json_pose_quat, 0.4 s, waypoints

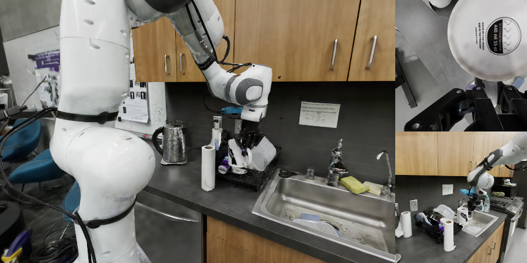R 563 51 226, 6 18 -98, 94 -34 0, 17. Camera -100 -397 516, 65 72 -25, 74 -67 -1
{"arm": {"position": [0.563, 0.051, 0.226], "rotation": [0.057, -0.816, -0.570, -0.078], "gripper": 0.017}}

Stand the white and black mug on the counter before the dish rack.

{"arm": {"position": [0.516, 0.050, 0.193], "rotation": [0.070, -0.810, -0.573, -0.102], "gripper": 0.000}}
